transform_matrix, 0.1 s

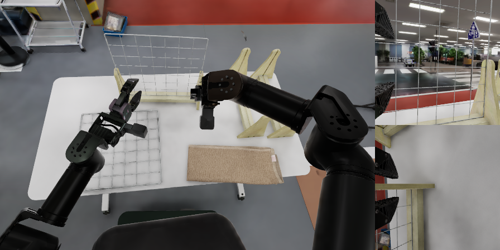R 630 -128 142, 49 -1 -87, 2 100 0, 32. L 648 128 197, 92 -39 -6, -7 -1 -100, 71. Camera 135 -5 866, 44 -8 -89, -3 -100 7
right matrix: -0.874 0.018 0.485 0.630 0.017 1.000 -0.006 -0.128 -0.485 0.003 -0.874 0.142; gripper: 0.032
left matrix: -0.388 -0.071 0.919 0.648 -0.921 -0.012 -0.390 0.128 0.039 -0.997 -0.061 0.197; gripper: 0.071

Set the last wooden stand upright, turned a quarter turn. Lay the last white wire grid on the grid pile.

right matrix: -0.874 0.010 0.485 0.632 0.010 1.000 -0.002 -0.129 -0.485 0.003 -0.874 0.142
left matrix: -0.389 -0.037 0.920 0.652 -0.921 -0.004 -0.389 0.123 0.018 -0.999 -0.033 0.199; gripper: 0.072
